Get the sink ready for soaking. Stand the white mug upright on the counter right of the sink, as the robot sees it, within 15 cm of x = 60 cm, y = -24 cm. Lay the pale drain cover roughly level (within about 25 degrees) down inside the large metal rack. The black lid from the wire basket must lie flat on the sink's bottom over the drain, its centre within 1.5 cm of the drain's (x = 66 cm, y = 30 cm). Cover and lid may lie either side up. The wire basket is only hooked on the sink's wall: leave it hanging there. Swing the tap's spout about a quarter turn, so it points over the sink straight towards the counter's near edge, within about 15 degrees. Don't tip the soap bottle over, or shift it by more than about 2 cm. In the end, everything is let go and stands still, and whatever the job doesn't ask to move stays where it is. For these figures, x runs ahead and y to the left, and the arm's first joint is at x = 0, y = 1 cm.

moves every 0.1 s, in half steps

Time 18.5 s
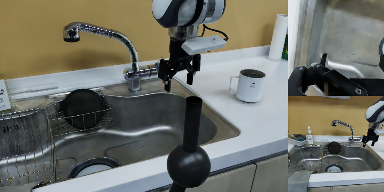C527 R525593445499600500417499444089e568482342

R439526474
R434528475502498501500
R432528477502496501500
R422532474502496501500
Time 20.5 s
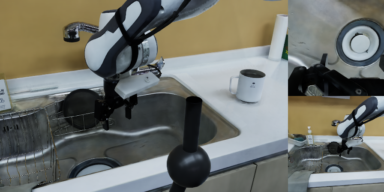C527 R476617428498600501430499428089e547497347

R440542491
R443552490502500501500
R444560490502500501500
R441570489502498501500
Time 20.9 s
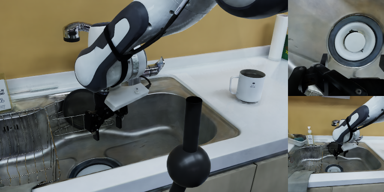C527 R469625426497600501432499426089e543503349

R452556493
R454564493
R457570496
R457580496501502498500
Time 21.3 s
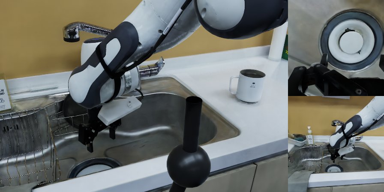C527 R464635424497600501434499425089e538510351

R465562498
R467570499
R471574500
R473580501
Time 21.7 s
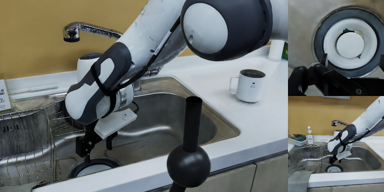C527 R461646424498600501435500424089e535518352

R477568502
R479562502
R479552502
R481544501
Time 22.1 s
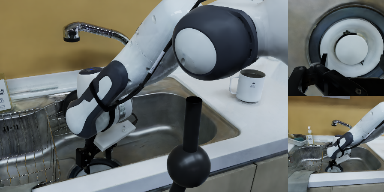C527 R460656424498600501435500424089e533525354

R481538501
R484532499
R484526499
R484522499
